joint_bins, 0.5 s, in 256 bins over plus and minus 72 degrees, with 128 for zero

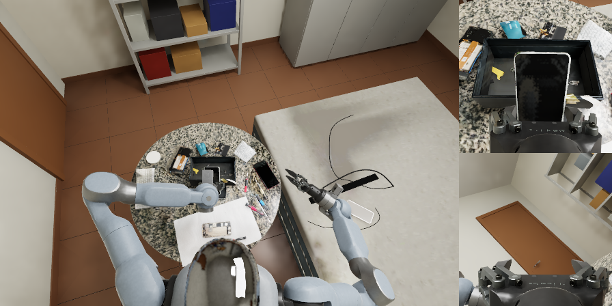R joints -45 37 0 70 91 -16 -70, 512 -237 201, 45 86 26, 69 -14 -71, 94. L joints -34 -51 85 -118 -139 -7 -68, 485 102 89, 53 2 -85, 6 -100 2, 75. Camera 10 -14 1235, 49 3 -87, 7 -100 0

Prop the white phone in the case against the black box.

128 128 128 128 128 128 128 234 128 127 128 129 127 127 127 146
